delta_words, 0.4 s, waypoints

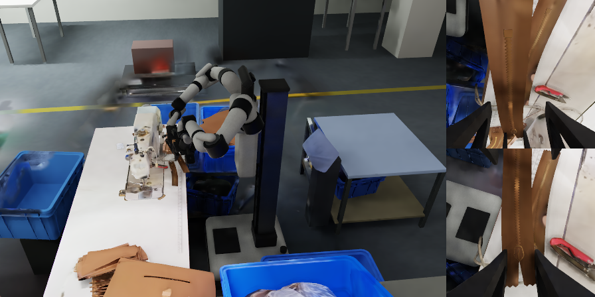R -249 1167 1682, 16 80 -58, -92 -9 -38, 26. L -211 1149 1590, -28 95 16, -90 -20 -39, 50. Base. Camera 1245, 0 56 83, 100 0 0

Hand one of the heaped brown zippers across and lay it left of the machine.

R left 4 up 5 tipaway 0 close 6 L left 9 down 15 away 3 open 1 B500500500
